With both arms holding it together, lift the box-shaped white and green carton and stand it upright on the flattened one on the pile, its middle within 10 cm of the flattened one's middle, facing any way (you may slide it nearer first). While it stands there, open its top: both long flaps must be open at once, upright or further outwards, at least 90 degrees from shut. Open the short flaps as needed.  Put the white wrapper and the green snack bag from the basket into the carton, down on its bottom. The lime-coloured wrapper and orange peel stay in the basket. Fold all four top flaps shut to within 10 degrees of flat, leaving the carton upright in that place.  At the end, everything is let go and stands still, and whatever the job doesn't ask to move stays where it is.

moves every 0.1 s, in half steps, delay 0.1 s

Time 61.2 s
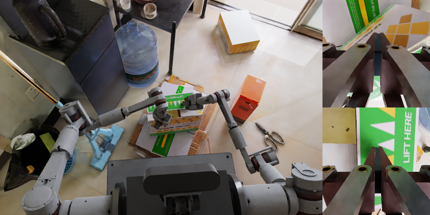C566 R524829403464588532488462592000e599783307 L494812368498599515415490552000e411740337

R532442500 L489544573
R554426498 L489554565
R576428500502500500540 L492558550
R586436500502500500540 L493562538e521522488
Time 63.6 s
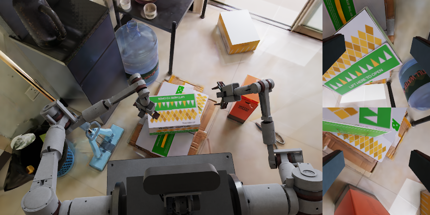C566 R563801401464588532487462591076e622779310 L476801376497599514415490552076e397737337

hold
hold
hold
hold
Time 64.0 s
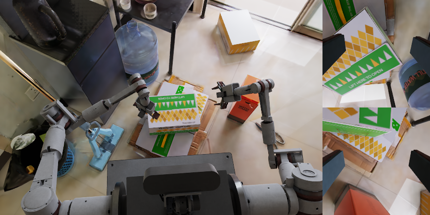C566 R563801401464588532487462591076e622779310 L476801376497599514415490552076e397737337

hold
hold
hold
hold
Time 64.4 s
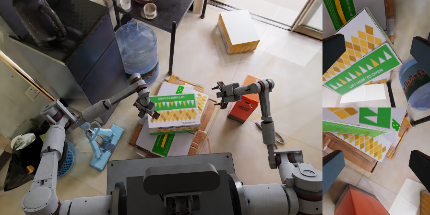C566 R563801401464588532487462591076e622779310 L476801376497599514415490552076e397737337

done
